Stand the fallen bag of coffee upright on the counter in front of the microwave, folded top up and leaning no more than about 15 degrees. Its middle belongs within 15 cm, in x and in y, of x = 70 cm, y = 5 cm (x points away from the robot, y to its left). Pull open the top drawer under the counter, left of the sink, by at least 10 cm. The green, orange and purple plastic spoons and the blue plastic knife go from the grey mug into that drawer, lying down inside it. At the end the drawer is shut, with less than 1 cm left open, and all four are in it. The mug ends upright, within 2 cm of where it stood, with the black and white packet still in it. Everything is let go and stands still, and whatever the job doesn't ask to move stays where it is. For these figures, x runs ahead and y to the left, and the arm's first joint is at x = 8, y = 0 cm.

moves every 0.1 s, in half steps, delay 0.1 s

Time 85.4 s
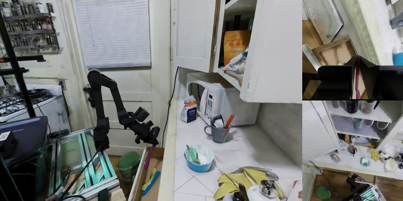C521 R503634424570572501560443444005

R506526496524506501495
R506526496522504501495
R506526496524504499495
R506524496524506499495
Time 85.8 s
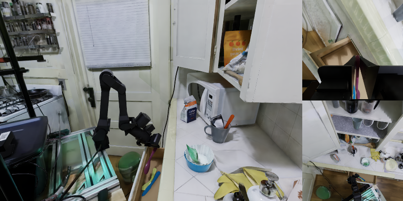C521 R504639423570571511558453433005

R504526496524506499495
R506526496524506499495
R508524498524506499495
R506524496522506501495
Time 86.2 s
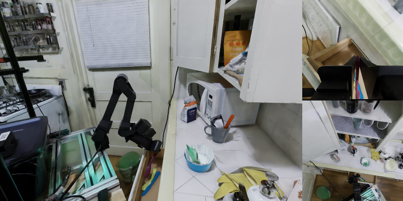C521 R505644422571568519554465423005

R506524496524506501495
R508524496524506499495
R504514498514504499522
R500504500504502500522
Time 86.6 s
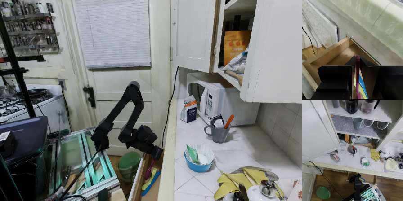C521 R507648421573564525550476417008

R498502500500500500518
hold
hold
hold
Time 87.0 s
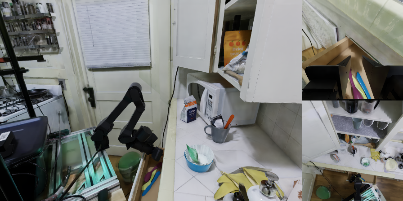C521 R507648421573564525550476417027

hold
R500490502494500510500
R500478504489502520500
R496478502487502525500
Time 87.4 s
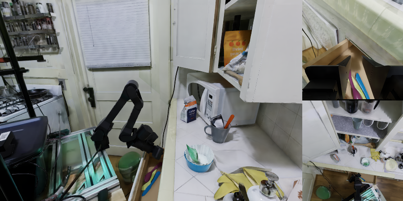C521 R506647422567570523552477417027

R496476500487502523500
R500472502487502523500
R500474504489504522500
R498476502487504523500
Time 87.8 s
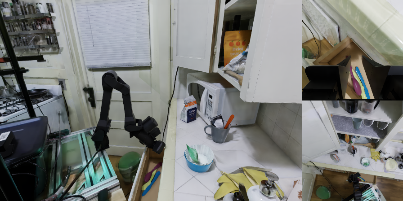C521 R506642422555582515554478419027

R498474502487502523500
R498474502487502523500
R498474502487502521500
R500472502487502523500
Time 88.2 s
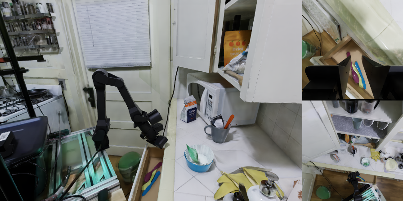C521 R506637423543590507556479420027

R500474500487502523500
R498474502487504523500
R498472502487504523500
R500472502487502521500
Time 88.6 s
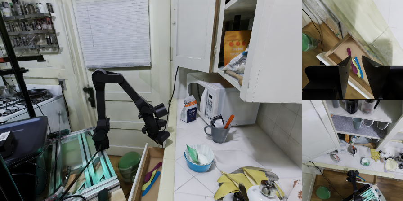C521 R506632423530595499558481421027

R498474502487502523500
R498472502487504523500
R500472502487502521500
R498474500487502523500
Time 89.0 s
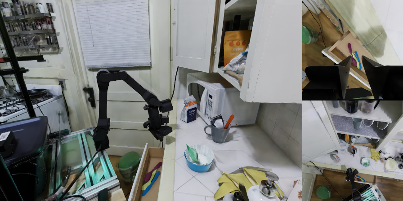C521 R505625424513599489560483422027

R500472502487502523500
R498474502489504522500
R498486502493502512500
hold
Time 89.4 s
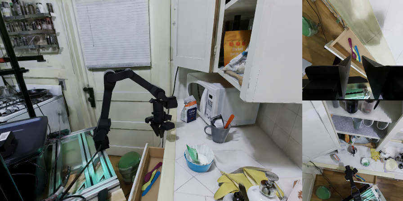C521 R505621424500598482561485422027

hold
hold
hold
R532490503508508490500
R612456507526530461500
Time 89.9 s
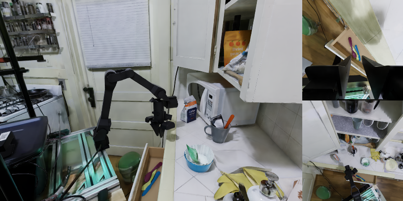C521 R507620424501598482560485421027

R704398497549552426500
R755332473562560401500
R744280438564554397500
R685274422552540410500
